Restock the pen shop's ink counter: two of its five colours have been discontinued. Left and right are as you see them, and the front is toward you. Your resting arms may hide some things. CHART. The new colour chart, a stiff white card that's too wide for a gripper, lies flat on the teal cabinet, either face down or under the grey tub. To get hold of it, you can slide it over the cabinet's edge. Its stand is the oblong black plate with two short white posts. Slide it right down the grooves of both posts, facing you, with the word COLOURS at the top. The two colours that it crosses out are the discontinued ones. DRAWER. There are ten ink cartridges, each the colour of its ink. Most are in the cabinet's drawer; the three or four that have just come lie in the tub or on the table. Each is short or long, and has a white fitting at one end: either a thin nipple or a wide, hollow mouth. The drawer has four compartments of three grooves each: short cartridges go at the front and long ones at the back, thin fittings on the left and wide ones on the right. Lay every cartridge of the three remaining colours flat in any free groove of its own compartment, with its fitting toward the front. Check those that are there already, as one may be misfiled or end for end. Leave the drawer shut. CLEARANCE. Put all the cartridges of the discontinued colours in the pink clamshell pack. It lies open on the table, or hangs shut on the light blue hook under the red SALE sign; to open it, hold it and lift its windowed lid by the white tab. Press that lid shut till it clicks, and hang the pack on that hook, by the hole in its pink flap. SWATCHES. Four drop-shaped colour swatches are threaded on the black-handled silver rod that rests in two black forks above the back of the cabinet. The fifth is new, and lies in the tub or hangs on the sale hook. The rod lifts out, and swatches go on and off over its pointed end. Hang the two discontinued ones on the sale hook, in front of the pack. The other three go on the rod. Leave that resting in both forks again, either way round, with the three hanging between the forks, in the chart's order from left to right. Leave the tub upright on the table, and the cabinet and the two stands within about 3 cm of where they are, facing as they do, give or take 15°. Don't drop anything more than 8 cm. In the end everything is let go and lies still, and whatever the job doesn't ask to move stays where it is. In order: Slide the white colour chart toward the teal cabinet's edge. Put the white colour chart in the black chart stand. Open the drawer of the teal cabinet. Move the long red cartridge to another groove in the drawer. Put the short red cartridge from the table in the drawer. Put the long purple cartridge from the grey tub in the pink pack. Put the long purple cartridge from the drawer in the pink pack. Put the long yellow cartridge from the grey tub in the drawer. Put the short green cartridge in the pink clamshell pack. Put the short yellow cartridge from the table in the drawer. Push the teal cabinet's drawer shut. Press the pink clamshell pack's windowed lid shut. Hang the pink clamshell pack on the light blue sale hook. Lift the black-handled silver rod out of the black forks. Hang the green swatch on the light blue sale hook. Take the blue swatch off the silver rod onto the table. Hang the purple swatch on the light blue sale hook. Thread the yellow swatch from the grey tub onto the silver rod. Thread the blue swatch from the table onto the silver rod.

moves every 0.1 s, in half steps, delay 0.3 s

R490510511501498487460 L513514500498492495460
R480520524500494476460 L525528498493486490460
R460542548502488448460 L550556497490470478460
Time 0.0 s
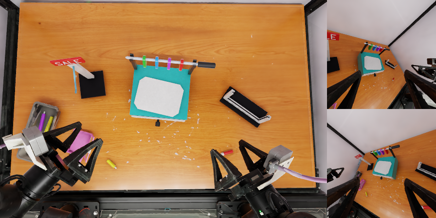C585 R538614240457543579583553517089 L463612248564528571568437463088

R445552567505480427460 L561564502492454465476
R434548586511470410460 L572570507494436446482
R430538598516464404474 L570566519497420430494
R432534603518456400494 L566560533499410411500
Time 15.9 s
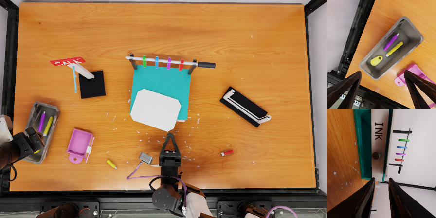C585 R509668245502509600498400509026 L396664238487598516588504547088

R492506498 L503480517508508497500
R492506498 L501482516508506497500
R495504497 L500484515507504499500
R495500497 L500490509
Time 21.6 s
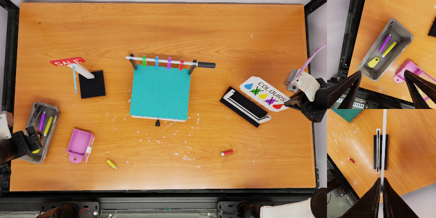C585 R595650267468595500557519580003 L398662240493598519592499538088

R487506490491500509498
R489506490492500507498
R492506494493500506498
R496506498
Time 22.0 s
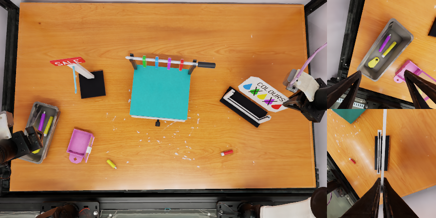C585 R594650267466594500557521580003 L398662240493598519592499538088

hold
hold
hold
hold
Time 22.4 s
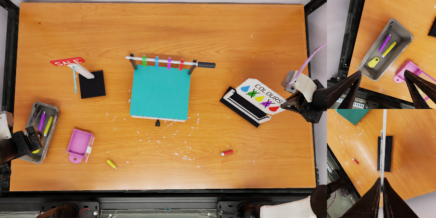C585 R593651266463593496556525579003 L398662240493598519592499538088

hold
hold
hold
R501504498500500500505
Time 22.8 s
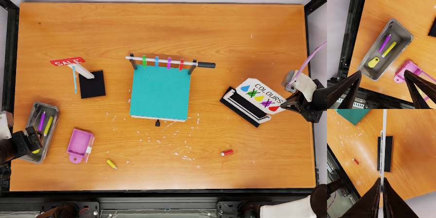C585 R593651266463593496556525579003 L398662240493598519592499538088

R502508496
R503512495499500502500
R503516493
R502520490498500504500
R501522489
R499522493
R498518495
R497518497
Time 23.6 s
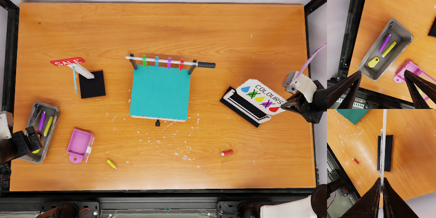C585 R594652265462593496556526579003 L398662240493598519592499538088

R497516497
R497514497
R497512497
R497512497
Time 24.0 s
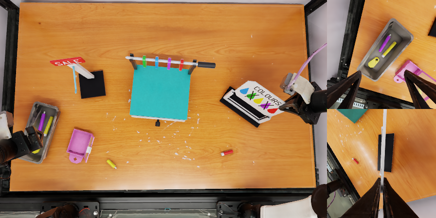C585 R594654264462592495555528579003 L398662240493598519592499538088

R495512496
R497512497
R497512497
R495512497
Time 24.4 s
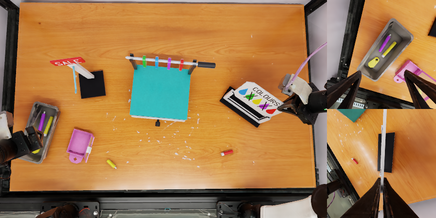C585 R593656264461592494555528578003 L398662240493598519592499538088

R493514497
R492512498
R494510499
R495508497505502498500
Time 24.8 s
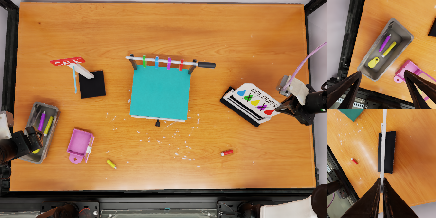C585 R593658264461592493555530578003 L398662240493598519592499538088

R496508498506502496500
R496508498506502496500
R495508497506502496500
R496506498506502496500
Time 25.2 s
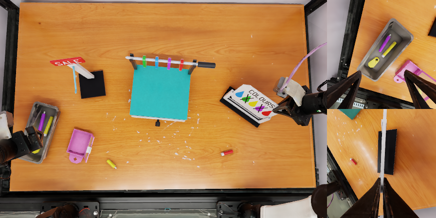C585 R593661263460591493555530578003 L398662240493598519592499538088

R496506498506502496500
R496508498506502496500
R495510496506502496500
R495512496506502496500
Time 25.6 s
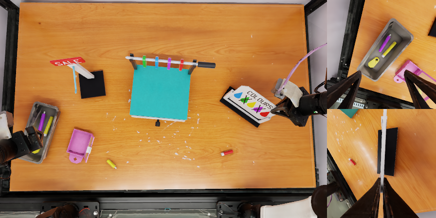C585 R592664262460591493555531578003 L398662240493598519592499538088

R495510496506502496500
R495516496504502495500
R495516497
R500500500500500500500
